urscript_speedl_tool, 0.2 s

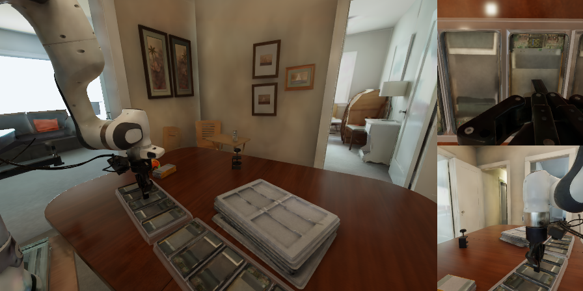R -302 396 626, -1 100 -3, -68 2 73, 0. Camera 438, 0 29 96, 100 2 0

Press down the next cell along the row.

speedl(in_tool([0.000, 0.001, 0.028, 0.00, 0.00, 0.00]), a=5)
rq_move(254)
